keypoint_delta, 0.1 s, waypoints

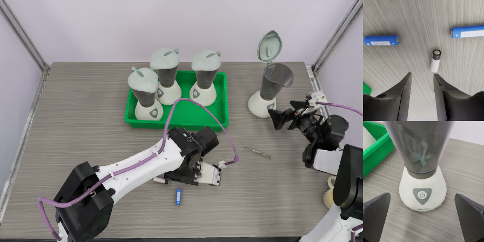R 355 745 490, -41 7 91, 91 2 41, 88. L -25 785 268, -1 100 7, -19 6 -98, 28. Camera 850, 0 86 50, 100 -1 0

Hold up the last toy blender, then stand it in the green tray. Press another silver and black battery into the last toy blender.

R499500500498499499506501501 L493505493488496483490502492
